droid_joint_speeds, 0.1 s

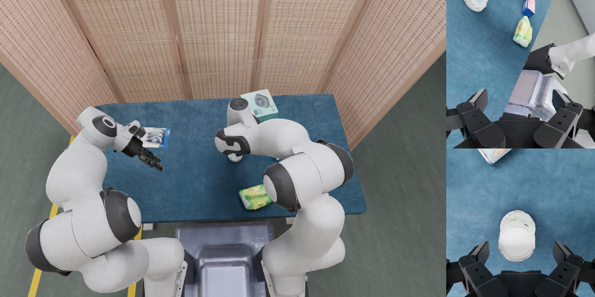R joints 9 13 10 -130 -4 143 60, 505 -75 116, 0 0 -100, -99 -12 0, 85. L joints 4 -10 16 -137 -30 91 36, 350 241 270, -31 -67 -67, -66 -36 66, 85. Camera -87 -11 1218, 47 0 -88, -3 -100 -2

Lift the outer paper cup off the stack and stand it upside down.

[0.01, 0.10, -0.01, -0.01, -0.03, 0.10, 0.02, 0.00, 0.00, 0.00, 0.00, 0.00, 0.00, 0.00, 0.00, 0.00]
